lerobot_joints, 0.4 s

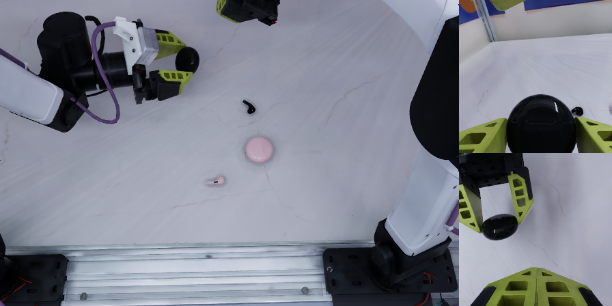R joints 23 105 94 -52 -33 -61, 371 -52 198, 13 65 -75, 99 -2 16, 0. L joints -23 112 38 62 52 17, 333 16 116, 23 -96 -14, -97 -22 -12, 50. Camera -98 -51 706, 41 -1 -91, -2 -100 0
{"right_j1.pos": 23.1, "right_j2.pos": 105.0, "right_j3.pos": 94.2, "right_j4.pos": -52.2, "right_j5.pos": -32.6, "right_j6.pos": -60.8, "right_grip.pos": 0, "left_j1.pos": -23.2, "left_j2.pos": 111.9, "left_j3.pos": 38.5, "left_j4.pos": 61.6, "left_j5.pos": 52.3, "left_j6.pos": 17.5, "left_grip.pos": 53}

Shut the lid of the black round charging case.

{"right_j1.pos": 25.5, "right_j2.pos": 116.1, "right_j3.pos": 113.1, "right_j4.pos": -74.0, "right_j5.pos": -26.2, "right_j6.pos": -61.2, "right_grip.pos": 0, "left_j1.pos": -26.3, "left_j2.pos": 101.9, "left_j3.pos": 32.2, "left_j4.pos": 49.2, "left_j5.pos": 30.7, "left_j6.pos": 10.3, "left_grip.pos": 9}
